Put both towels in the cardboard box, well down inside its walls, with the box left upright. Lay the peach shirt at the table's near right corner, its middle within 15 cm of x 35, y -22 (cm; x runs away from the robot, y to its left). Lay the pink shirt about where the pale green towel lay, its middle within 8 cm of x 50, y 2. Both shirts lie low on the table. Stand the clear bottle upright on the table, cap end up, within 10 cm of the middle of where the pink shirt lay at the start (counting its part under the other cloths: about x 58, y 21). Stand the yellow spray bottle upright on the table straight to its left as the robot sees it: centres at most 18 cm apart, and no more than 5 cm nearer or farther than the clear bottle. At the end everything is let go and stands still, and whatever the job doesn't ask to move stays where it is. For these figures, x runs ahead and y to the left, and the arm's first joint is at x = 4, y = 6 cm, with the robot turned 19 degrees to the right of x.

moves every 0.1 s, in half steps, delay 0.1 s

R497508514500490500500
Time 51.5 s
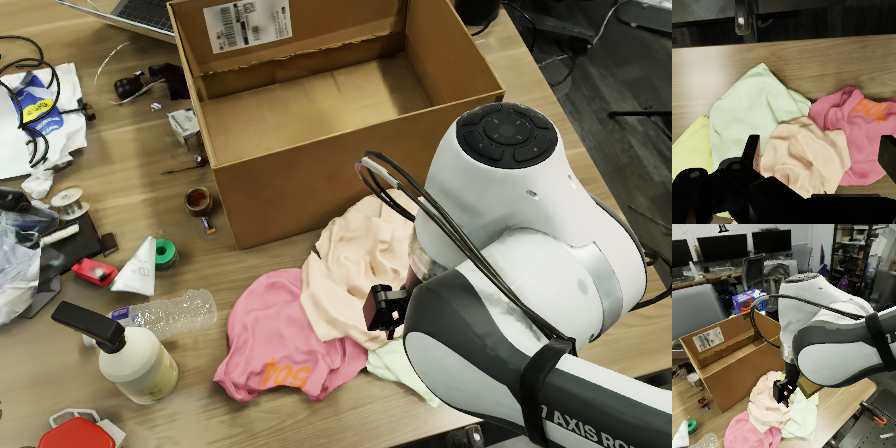C561 R524675311496600496402496481083e598567226

R496516526500478500500
R493524544502464499495
R492532562502454499495
R490534572502448499493
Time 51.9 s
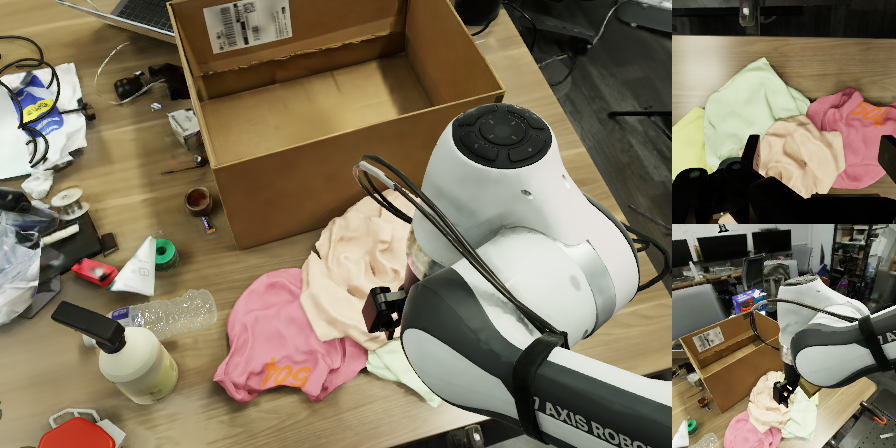C561 R524677312497600496404496474083e597566228

R487536575500444500500
R485536576500444500495
R485534576500442500500
R485534576502442499495
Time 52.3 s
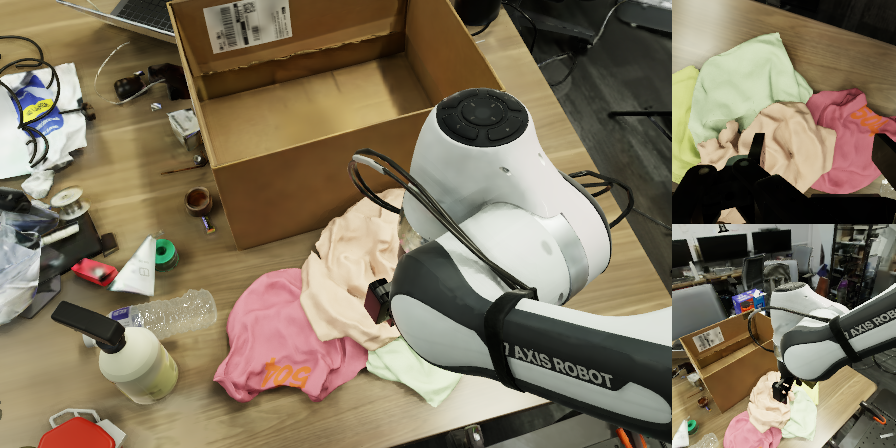C561 R523683322497600496415496447074e592564240

R484534574502442499500
R484534574502442499500
R484534574502442499500
R485532576502444499495
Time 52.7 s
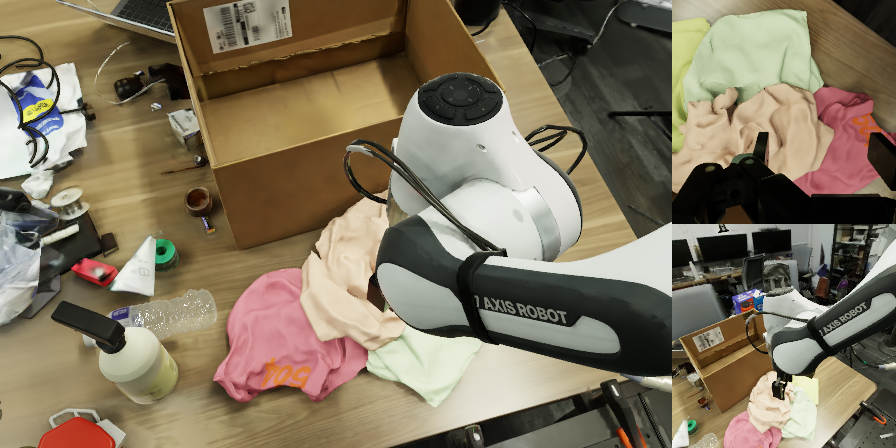C561 R522687329498600496431496428071e588564249

R487534577502444499495
R488534579502444499494
R488536579504442500500
R486538580504442500495
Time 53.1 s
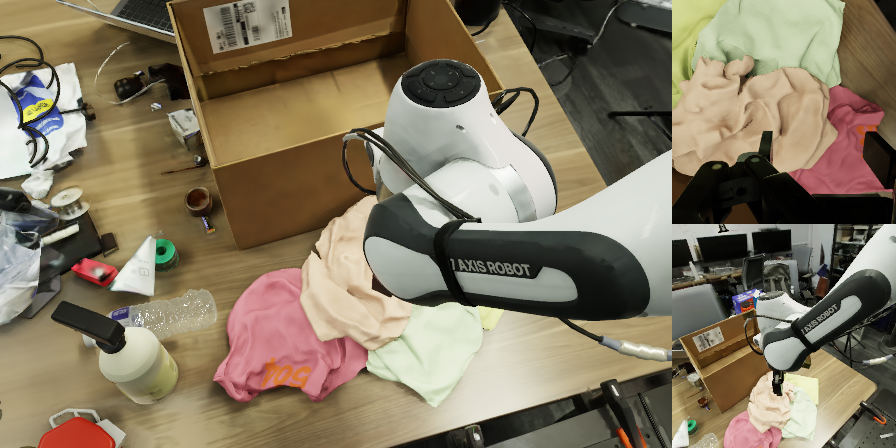C561 R520692339499600497457497410065e584565261

R486542580504442500500
R487554577502444499500
R489564576502446499500
R490578572502450499500
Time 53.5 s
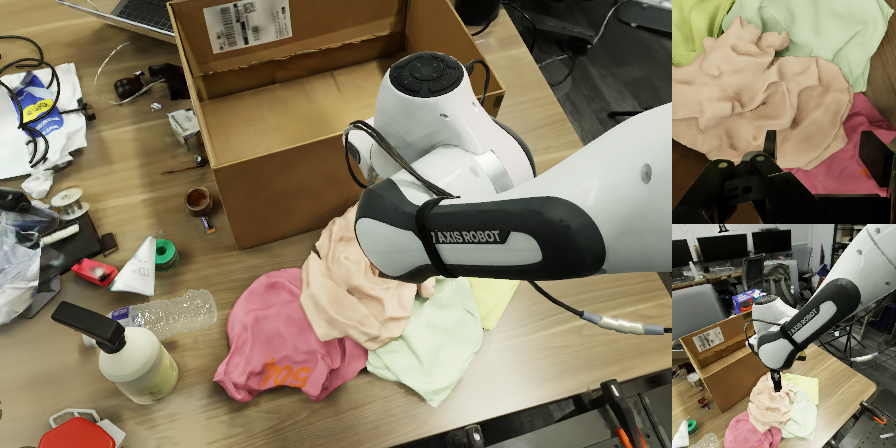C561 R518699348500600498484498401060e580568270

R490584568502454499500
R492564551502466499500
R493558544503472501500
R493550540503476501500
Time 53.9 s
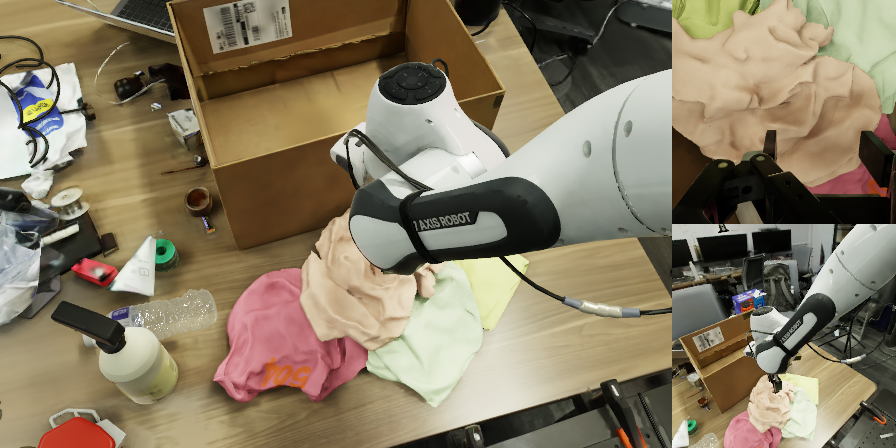C561 R517710354500600498504498400060e576573281

R496546537504478500500
R496538532504482500500
R497534529504484500500
R498528527502488499500
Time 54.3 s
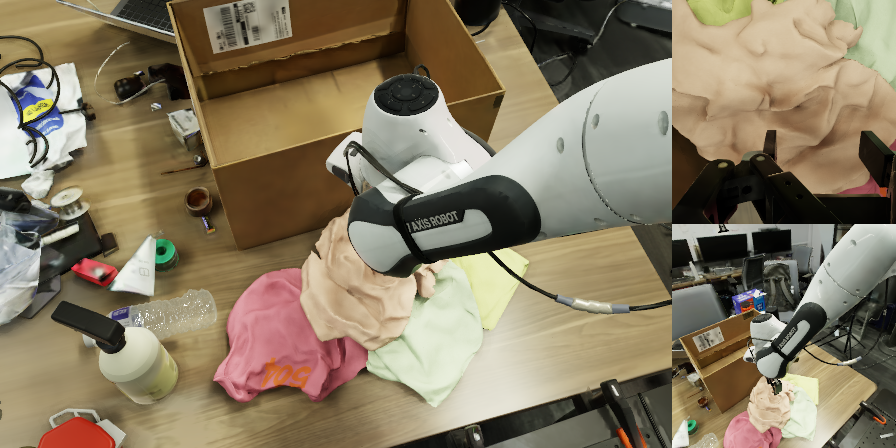C561 R517716357500600499514499401060e574576286

R500524526502488499500
R500522526502490499500
R500520524503490501500
R500520524504490500500
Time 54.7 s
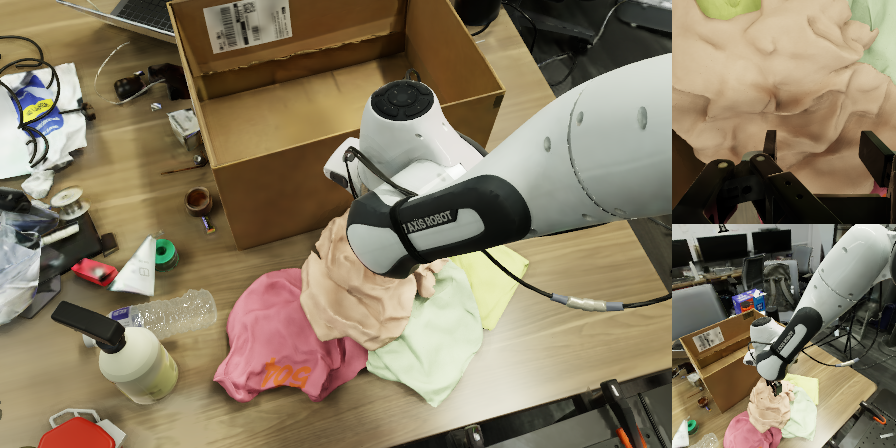C561 R516720358500600498518498402060e573578289

R501520522504492500500
R501516522504492500500
R502510519
R502504519
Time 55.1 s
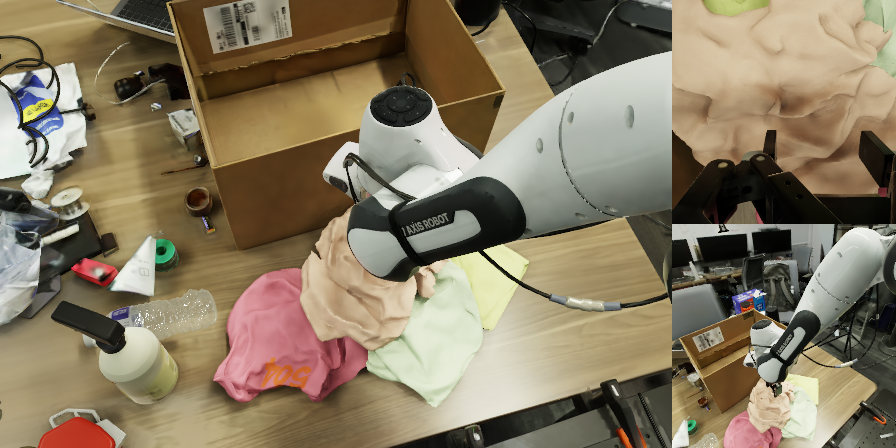C561 R516723359500600499521499402060e572580291

R503500516
R503500516
R503500516
R504500514
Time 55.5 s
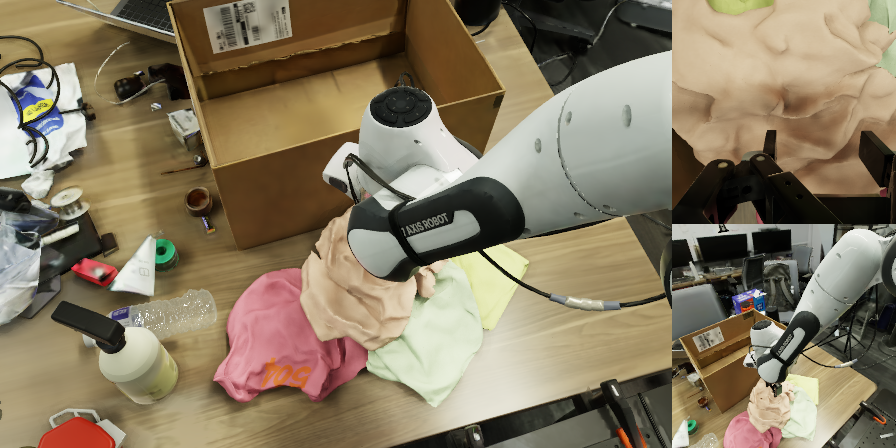C561 R516723360500600500522500402060e572580292

R502502510
R500502504
hold
hold
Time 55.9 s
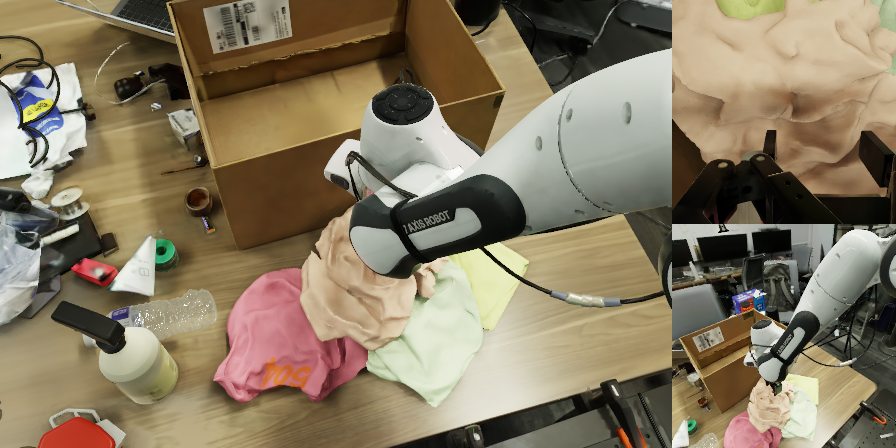C561 R517723361500600500523500403060e572580292

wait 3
R499504498
R499510498
R499514498
R499518498
R499520498
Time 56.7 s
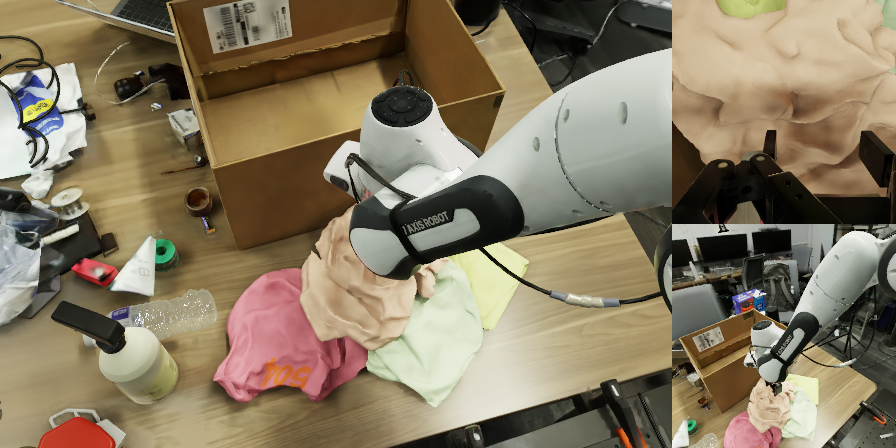C561 R516724361500600500523500403060e571581293

R500520500
R500520500
R501520502
R501518502
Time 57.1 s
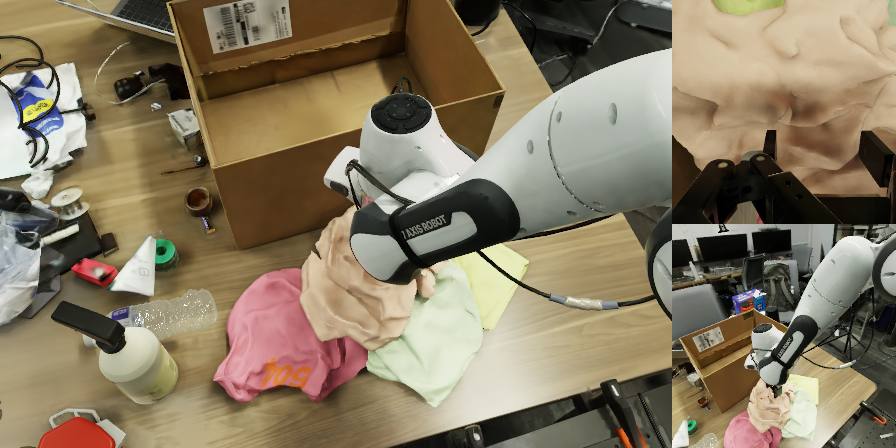C561 R516727361499600500524500403060e571582294

R501520502
R501520502
R501518502
R499520503
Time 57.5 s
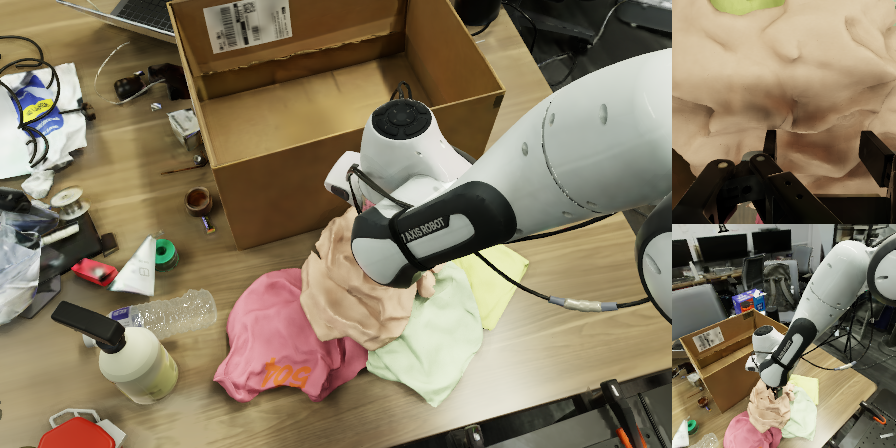C561 R516730361499600500524500403060e570584296

R499520503
R500520500
R502522499
R502524499
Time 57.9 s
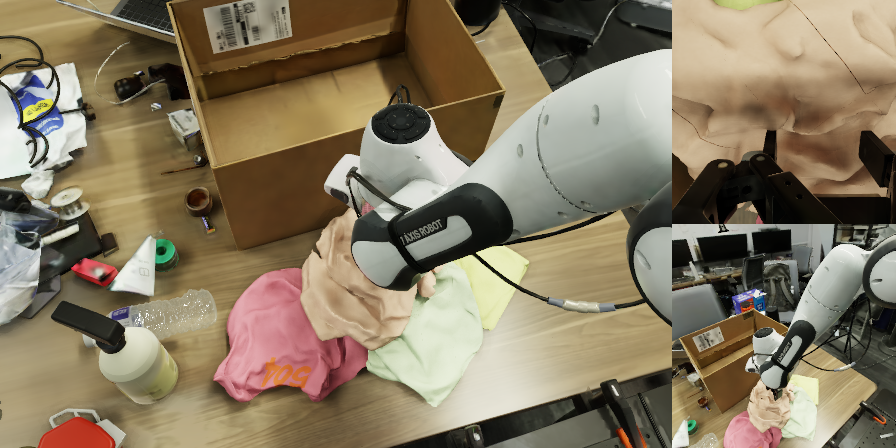C561 R516732361499600500524501403060e570585297

R504526498498504496500
R506530498498506496500
R506532499498506496500
R500500500500500500500
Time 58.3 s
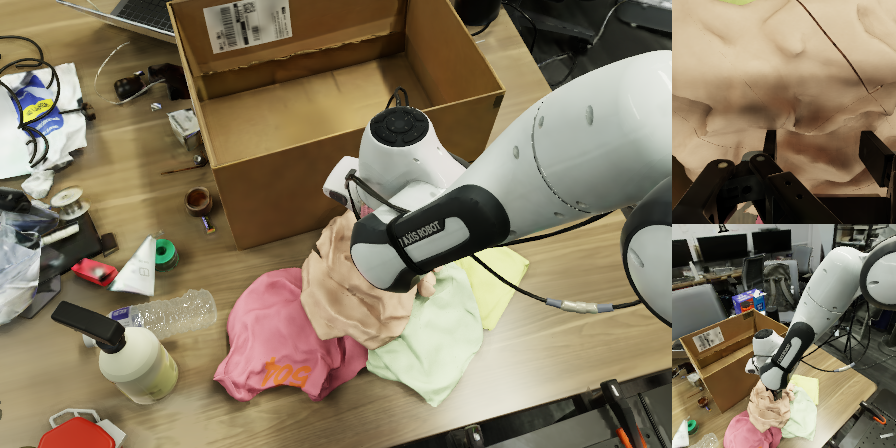C561 R516733361499600500525501403060e569585298

hold
hold
hold
R504510494500500500460
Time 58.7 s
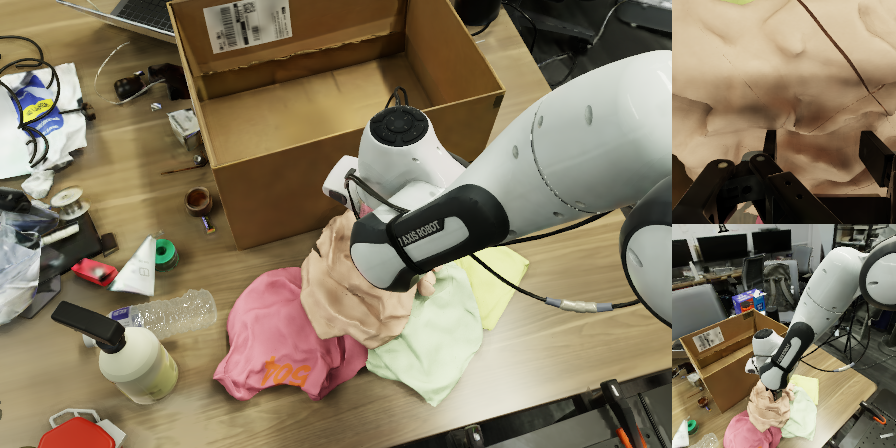C561 R515733362499600501525501403060e569586298

R505518491500500500460
R507518491499500498460
R509520485497500497460
R507496486497502499461
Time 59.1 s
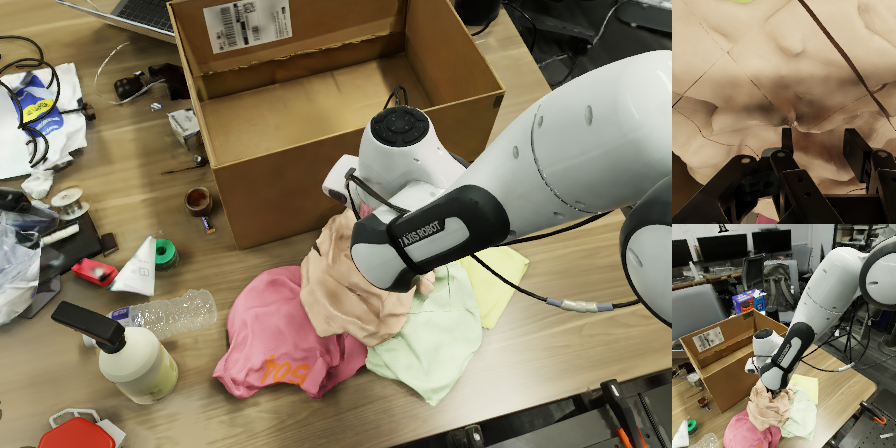C561 R515732362498600502525502403039e569586298

R507472491497502499471
R519426494499502498477
R534388492499502498477
R546354491498502501477
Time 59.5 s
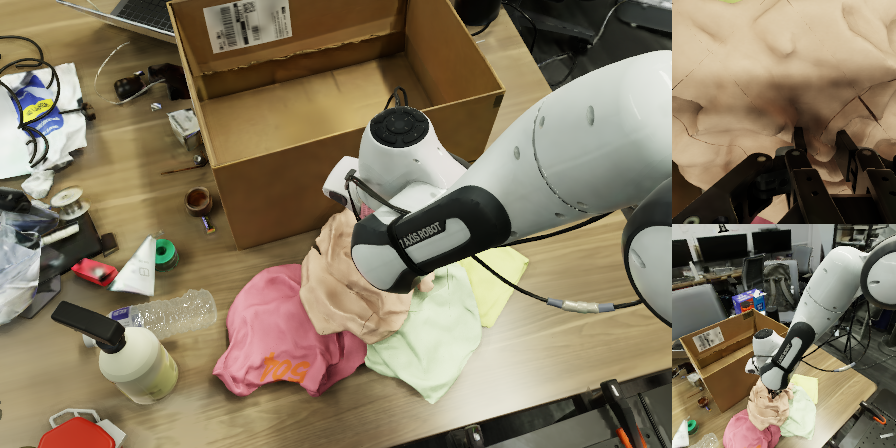C561 R516731361499600501525501403023e570584296

R557336486
R566332482
R566332476
R562338467
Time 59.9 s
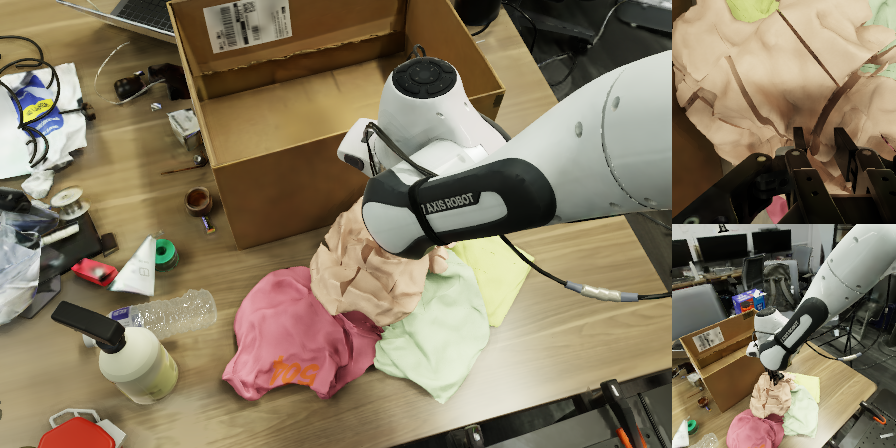C561 R522711364499600502525502403023e577575286

R557344460
R541388458
R525432461
R513470464
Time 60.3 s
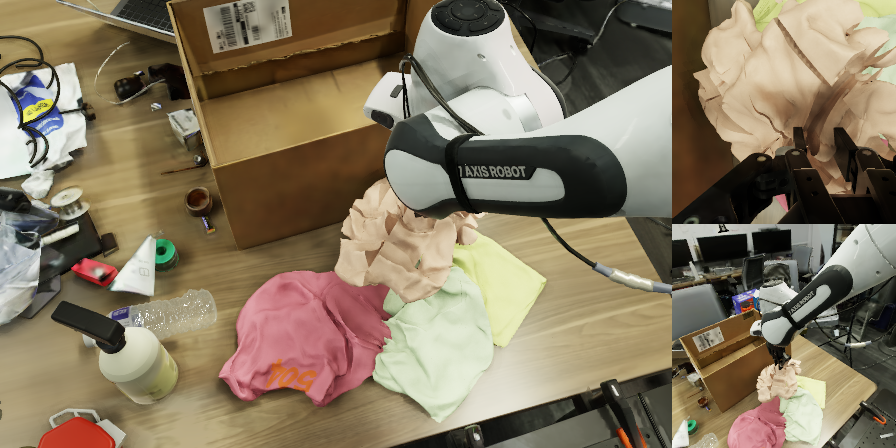C561 R529691364499600503525503403023e583568273

R505492467
R503496472494502501490
R500492476
R501490482
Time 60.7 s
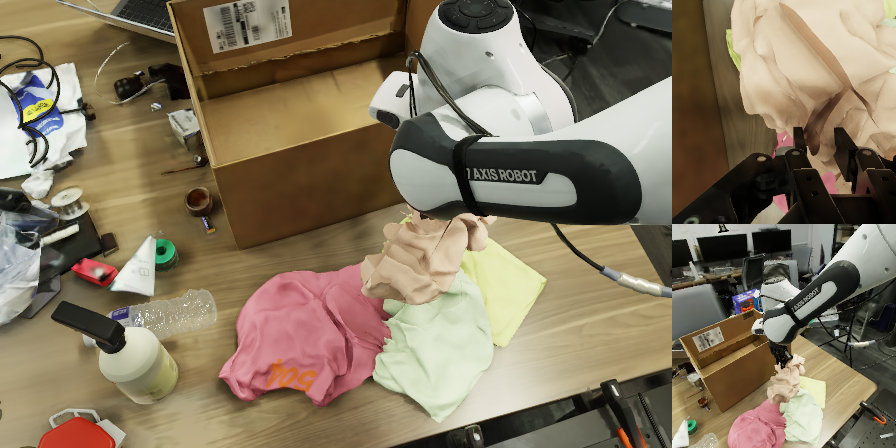C561 R530690361499600502525502403023e583567270

R502488488
R503490492
R503494497
hold
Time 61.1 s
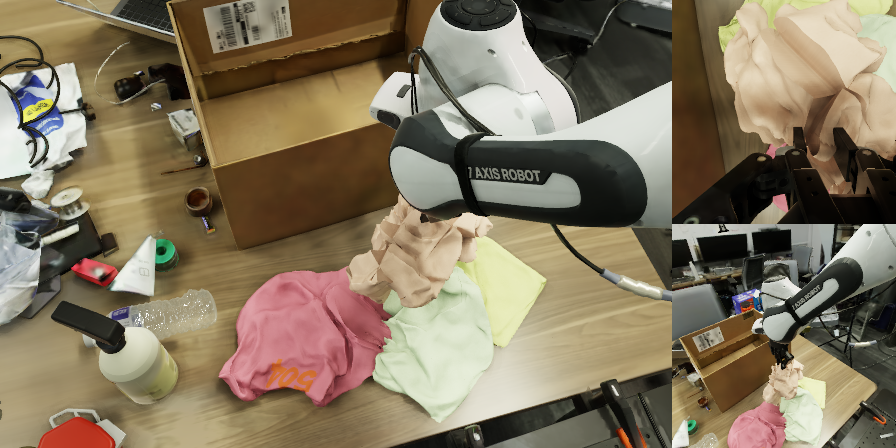C561 R530688359499600500524501403023e584567268

hold
hold
hold
R499502503
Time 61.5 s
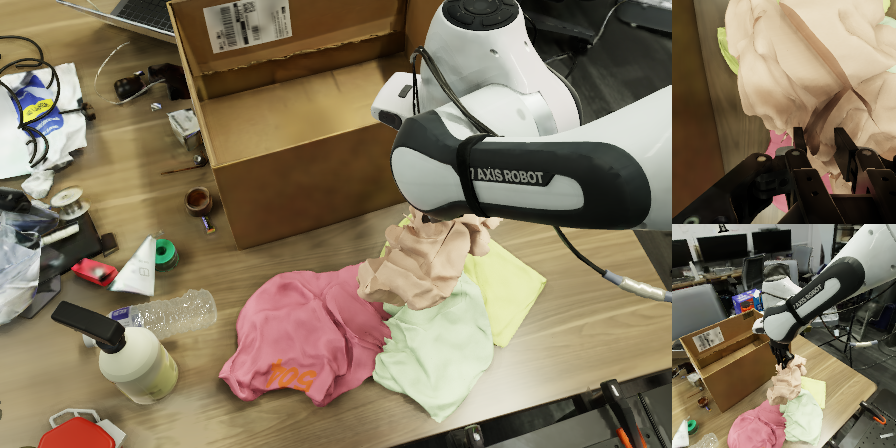C561 R530688359499600500524501403023e584567268

R499502503
R499502503
R499502503
R499502503
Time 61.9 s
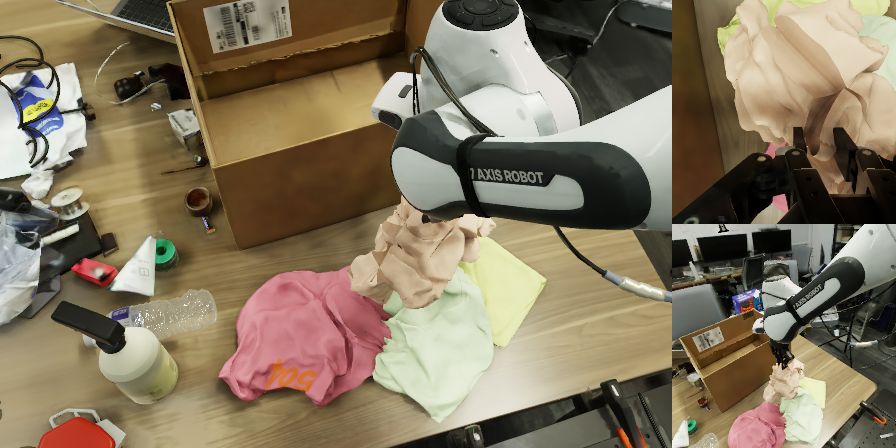C561 R530688359499600500524501403023e584567268

R499502503
R499502503
R499502503
R499502503
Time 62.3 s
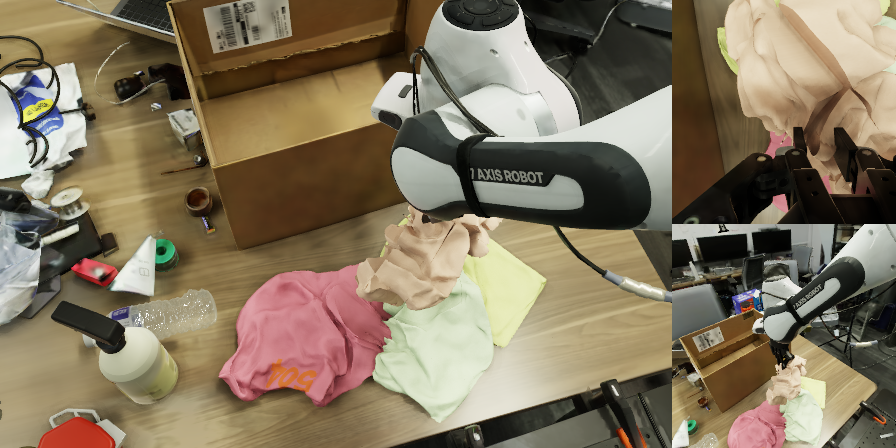C561 R530688359499600500524501403023e584567268

R499502503
R499502503
R499502503
hold
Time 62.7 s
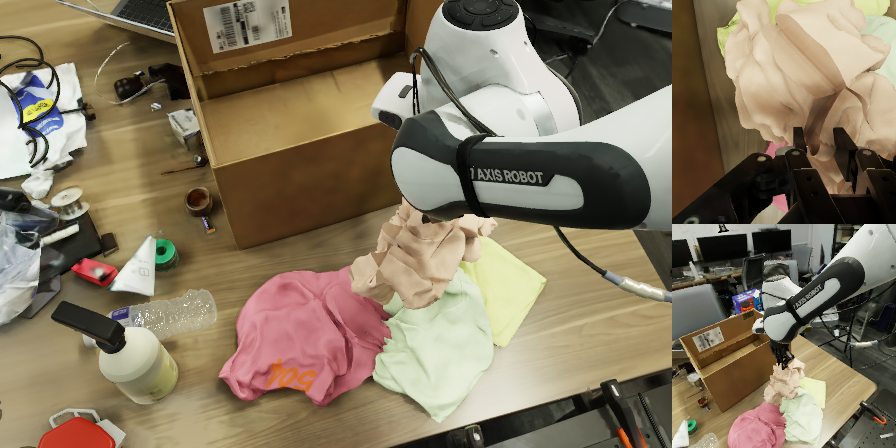C561 R530688359499600500524500403023e584567268

hold
R497500503
R497500503
R497500503
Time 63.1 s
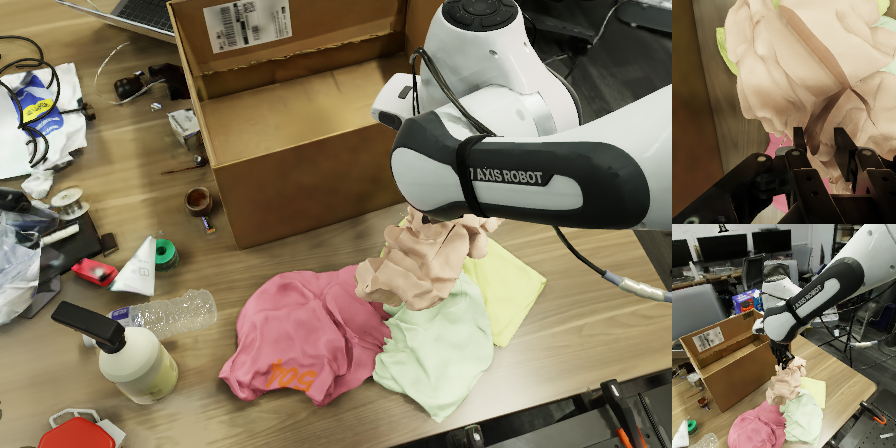C561 R530689359499600500524500403023e584567268

R497500503
hold
hold
hold
